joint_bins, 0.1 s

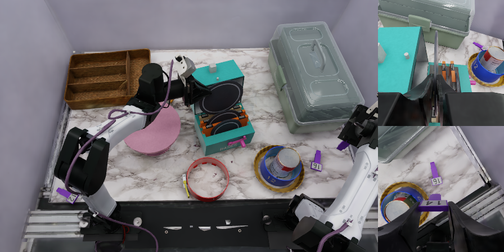R joints -36 57 74 -67 -1 -2, 183 -428 261, 53 -36 -77, -55 -84 1, 38. L joints -28 96 64 30 46 -6, 365 -21 251, 28 -96 -4, -95 -28 14, 3. Camera -156 38 956, 48 0 -88, -1 -100 -1

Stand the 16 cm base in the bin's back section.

128 128 128 128 128 128 0 128 130 123 135 128 128 0
